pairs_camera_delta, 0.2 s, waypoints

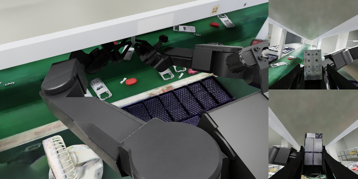R 5 -186 801, -66 -40 -64, -34 -60 72, 37. L -29 -189 782, 85 -53 -4, 33 59 -74, 50. Camera 747, 0 -64 -77

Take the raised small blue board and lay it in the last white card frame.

R: position x=-1 y=-1 z=-2 rotation rx=+0.1 ry=-0.7 rz=+0.2 grip=-4 | L: grip=+2
